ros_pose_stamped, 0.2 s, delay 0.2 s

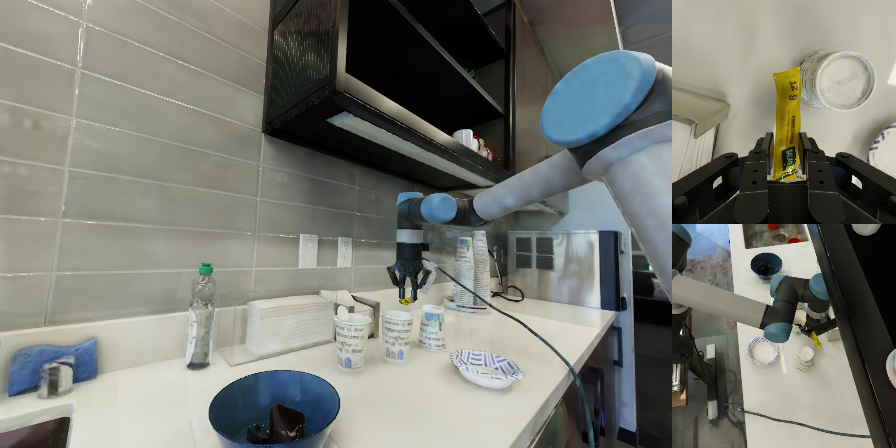R 651 -61 149, 1 -3 -100, -92 -38 0, 23. Camera 104 584 288, 82 -56 8, -57 -82 5
pose: {position: {x: 0.6508, y: -0.0613, z: 0.1491}, orientation: {x: 0.831, y: -0.556, z: 0.013, w: 0.008}}
gripper: {position: 0.0226}

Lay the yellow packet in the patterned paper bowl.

pose: {position: {x: 0.5793, y: -0.0616, z: 0.1873}, orientation: {x: 0.858, y: -0.512, z: 0.044, w: 0.023}}
gripper: {position: 0.0003}
